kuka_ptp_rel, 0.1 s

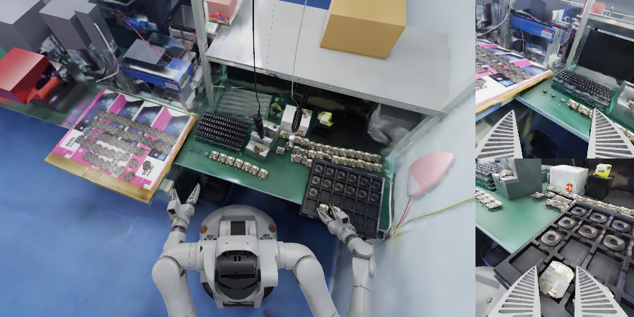R joints -141 -22 52 -127 32 -17 39, 287 -467 52, 76 20 -61, 29 -96 5, 60. L joints 140 -17 -10 -168 -16 31 -12, 359 260 177, 94 0 -35, 11 -95 29, 119. Camera -105 -6 1406, 46 0 -89, 0 -100 -1

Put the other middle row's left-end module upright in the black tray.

R: PTP_REL {A1 -0.11, A2 0.04, A3 0.19, A4 -0.17, A5 0.07, A6 -0.15, A7 0.04}
R: GRIP(59.8)
